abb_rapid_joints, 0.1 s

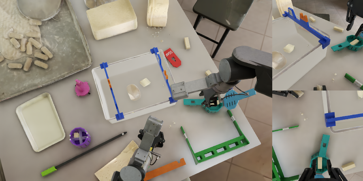R joints 82 74 -96 -114 14 51 65, 348 -284 105, 4 6 -100, 97 -24 3, 24. L joints 12 6 41 -114 7 50 -8, 325 -106 38, 52 -57 -64, -72 -70 3, 13. Camera 181 27 968, 30 -12 -94, -38 -93 0
T_ROB_R: MoveAbsJ [82.3,74.4,-95.6,-113.7,14.4,50.9,64.9], vmax, fine, tool0;
T_ROB_R: g_MoveTo 23.8;
T_ROB_L: MoveAbsJ [12.4,6.3,41.4,-114.1,6.5,49.6,-8.0], vmax, fine, tool0;
T_ROB_L: g_MoveTo 12.6;

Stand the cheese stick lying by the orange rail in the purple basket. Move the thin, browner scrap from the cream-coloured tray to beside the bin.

T_ROB_R: MoveAbsJ [81.3,73.6,-97.8,-112.1,11.9,50.2,64.9], vmax, fine, tool0;
T_ROB_R: g_MoveTo 24.5;
T_ROB_L: MoveAbsJ [10.7,6.9,42.9,-112.1,5.6,49.0,-7.5], vmax, fine, tool0;
T_ROB_L: g_MoveTo 7.4;
